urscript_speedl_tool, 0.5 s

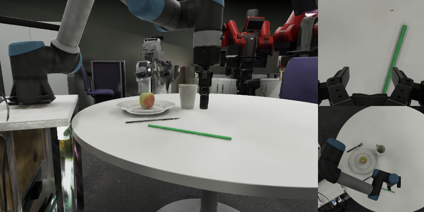R 133 95 558, 0 100 1, -27 1 -96, 65. Camera 180, 0 19 98, 100 0 0

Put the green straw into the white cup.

speedl(in_tool([-0.005, 0.068, 0.013, 0.00, 0.02, 0.29]), a=5)
rq_move(61)
